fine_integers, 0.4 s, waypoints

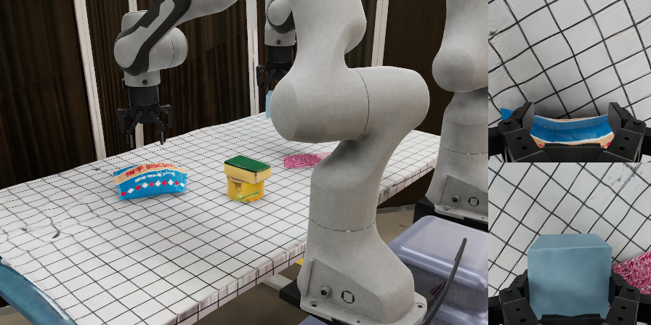R 571 -254 167, 0 0 -100, -81 -58 0, 63. L 665 167 103, 0 0 -100, -47 -88 0, 70. Camera -432 933 549, 65 -67 -36, -72 -70 0
57072,-25391,16669,27948,-14318,-43,6282,66473,16672,10262,30456,-7635,4,6974

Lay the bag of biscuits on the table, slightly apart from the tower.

53431,-18595,17059,26988,-16065,30,2257,66146,16806,3158,30454,-7641,-12,7024
